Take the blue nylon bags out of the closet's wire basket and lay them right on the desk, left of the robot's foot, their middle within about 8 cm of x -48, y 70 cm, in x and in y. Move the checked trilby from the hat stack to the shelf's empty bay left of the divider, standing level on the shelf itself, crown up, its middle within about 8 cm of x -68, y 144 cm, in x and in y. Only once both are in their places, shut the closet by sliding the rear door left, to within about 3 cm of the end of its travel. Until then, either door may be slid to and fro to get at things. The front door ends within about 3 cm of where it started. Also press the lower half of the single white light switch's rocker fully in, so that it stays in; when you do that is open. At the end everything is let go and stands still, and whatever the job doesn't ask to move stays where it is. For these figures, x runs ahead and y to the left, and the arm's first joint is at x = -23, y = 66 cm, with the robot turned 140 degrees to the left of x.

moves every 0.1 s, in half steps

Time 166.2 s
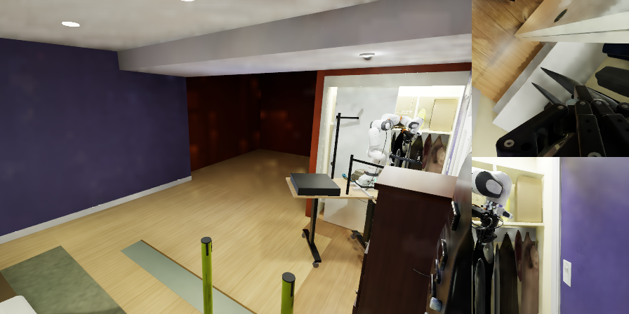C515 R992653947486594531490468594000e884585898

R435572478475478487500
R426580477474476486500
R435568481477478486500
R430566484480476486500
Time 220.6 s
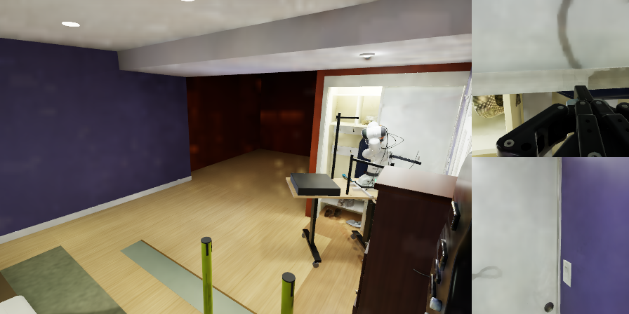C515 R935645999561511578494599491000e850599860

hold
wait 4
R510498502
R520500504
R525502510
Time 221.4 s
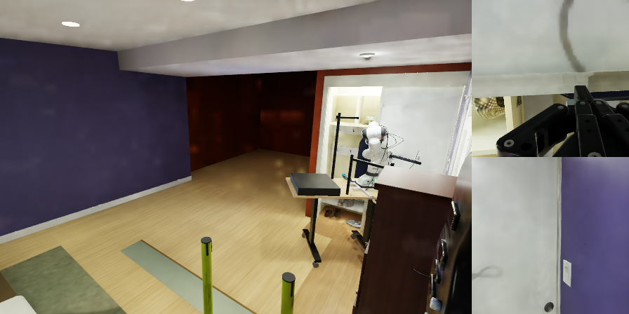C515 R936645999562510578495600492000e850599860

R524504518
R520506522e544474517
R516504524e546474515
R514502525
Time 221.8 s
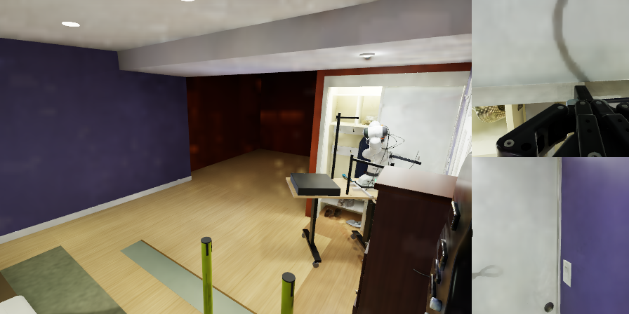C515 R938646999562509578494600493000e854597861

R513500523
R513498523
R513496521
R513496521
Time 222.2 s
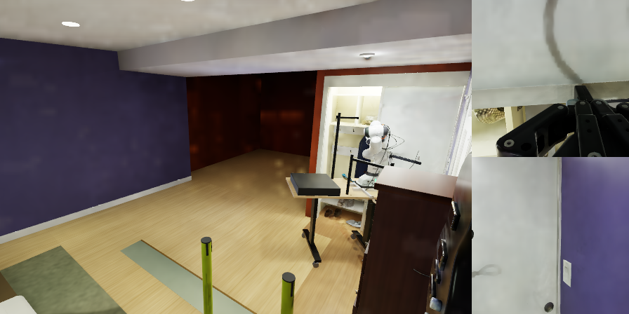C515 R939646999562509578493600493000e856596862

R513496521e532484512
R513498521e535484512
R512498519
R512500519
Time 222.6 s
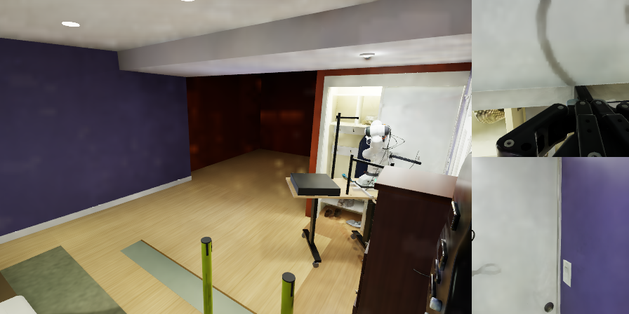C515 R940646999561509578494600493000e859595862

R512498519
R514498522
R516498524
R517498528
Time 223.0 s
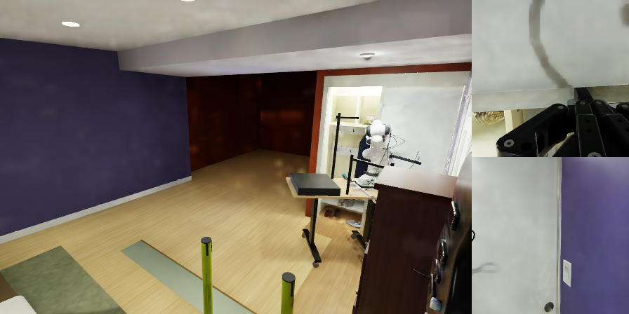C515 R940646999561509578494600493000e860594863

R519498531e541480525
R523498538e546476531
R527498546
R530498551
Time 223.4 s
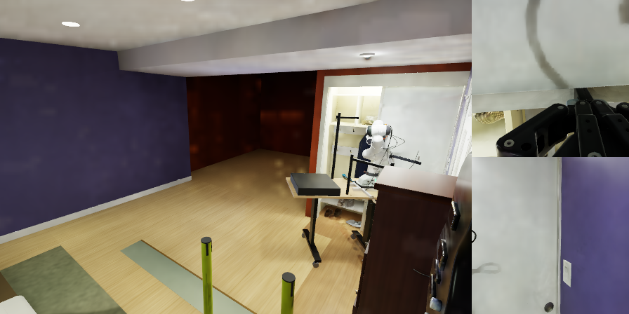C515 R940646999561510579493600493000e862594862

R535498557
R532498560
R530498561
R527498564
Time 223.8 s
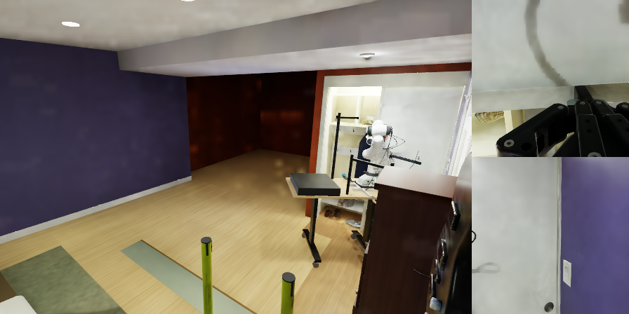C515 R940646999560510579493600493000e863594862

R524498567e553466563
R520498571496502498500e554466564
R518498575
R514498579496500498500
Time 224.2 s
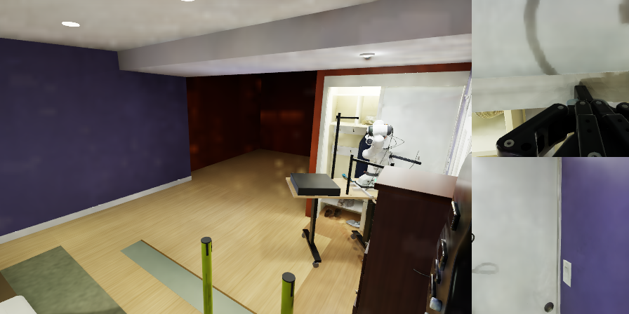C515 R937646999559509580494600493000e864593862

R511498581
R508498584496502501500
R503498588494502502500
R500498591493502501500
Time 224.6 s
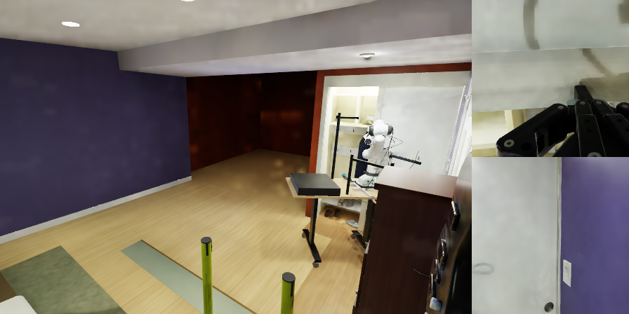C515 R933646999558509581494600493000e865593863

R497498593494500500500
R497498596
R497498596494500500500
R497498596494500500500
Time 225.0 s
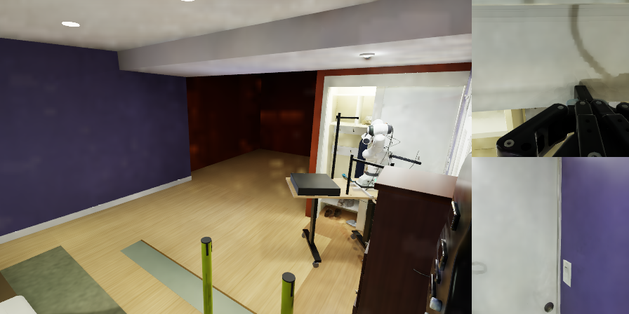C515 R927646999556510583494600492000e866592865

R500498596493502501500
R501498595493502501500
R503498594496504501500
R507498593496504501500
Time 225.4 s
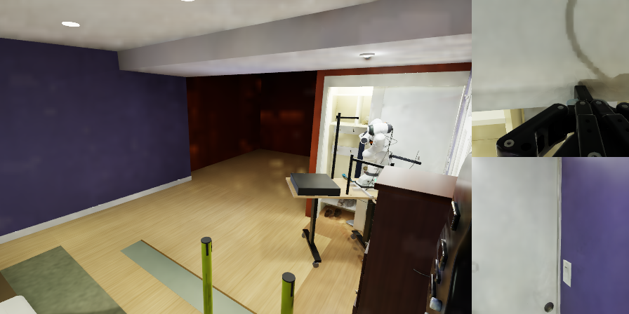C515 R921646999553511584494599491000e867591867

R509498591496504501500
R509498591494504500500
R510498590494504500500
R510498590496506501500
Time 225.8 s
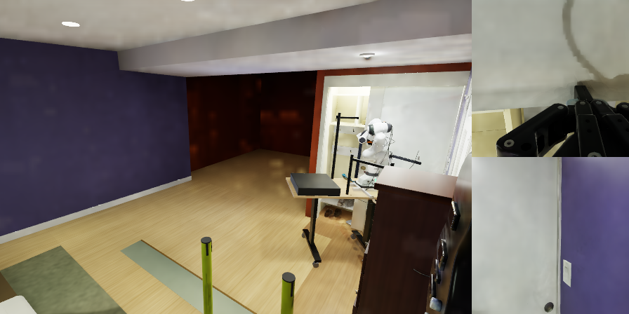C515 R915646999551511585494599491000e867590870

R513498590496506501500
R513498590496506501500
R513500590496506501500
R513500590496506501500
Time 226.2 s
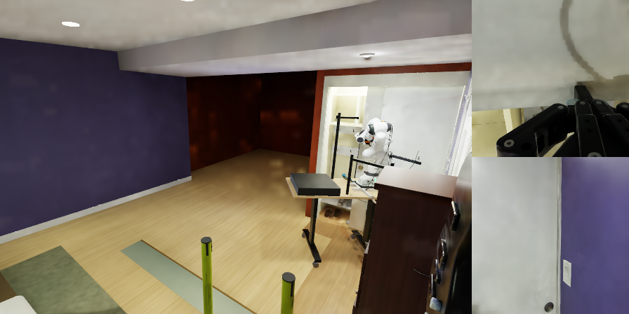C515 R909646999549511586494599490000e868589873

R513500590496506501500
R525500579496508501500
R529500578496508501500
R532500576496508501500
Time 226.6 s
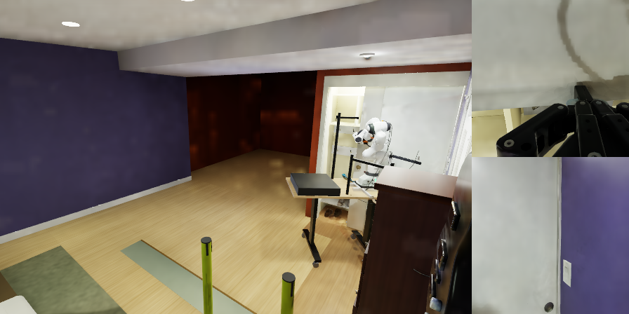C515 R903646999547511588494599490000e869588876

R540500569494510500500
R543500566494510500500
R544500565496512501500
R546500564496512501500
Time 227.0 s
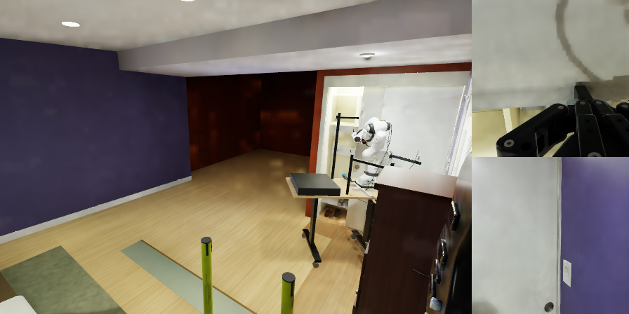C515 R901646999546512588495599490000e870587878

R546500564496512501500
R546500564496510501500
R547500565496510501500
R549500564496510501500
